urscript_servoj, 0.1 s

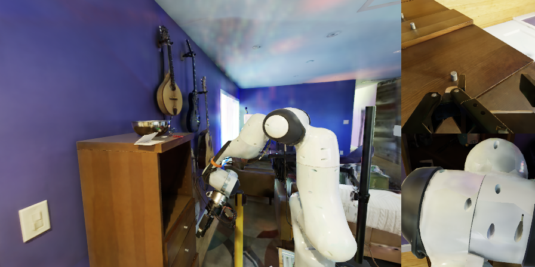R joints 13 2 -35 -149 66 133 -76, 445 -49 123, 32 58 -75, -11 81 57, 67. Camera 134 599 694, 41 -91 -11, -91 -40 -3
servoj([0.2265, 0.0330, -0.6066, -2.5932, 1.1606, 2.3284, -1.3220])
rq_move(58)

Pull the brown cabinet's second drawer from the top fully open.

servoj([0.1459, 0.2705, -0.6120, -2.4677, 1.3484, 2.1446, -1.4987])
